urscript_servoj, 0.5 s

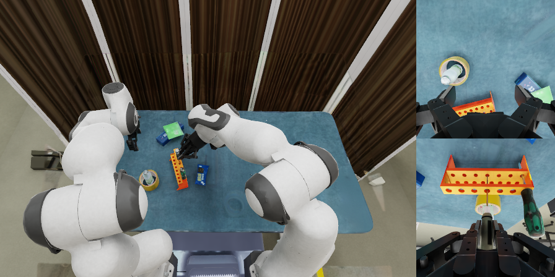R joints 35 13 -7 -124 62 127 12, 438 143 186, -21 67 -71, -95 -31 0, 16. L joints 21 -7 -11 -135 -2 128 -126, 479 335 232, 0 0 -100, 100 5 0, 85. Camera -91 20 1133, 55 0 -84, 1 -100 1
servoj([0.6191, 0.2277, -0.1158, -2.1664, 1.0908, 2.2135, 0.2075]) # right
rq_move(207) # right
servoj([0.3734, -0.1188, -0.1964, -2.3502, -0.0313, 2.2344, -2.2076]) # left
rq_move(0) # left

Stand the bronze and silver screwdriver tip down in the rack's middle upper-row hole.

servoj([0.6193, 0.2561, -0.1133, -2.1682, 1.1124, 2.2268, 0.1768]) # right
rq_move(255) # right
rq_move(1) # left
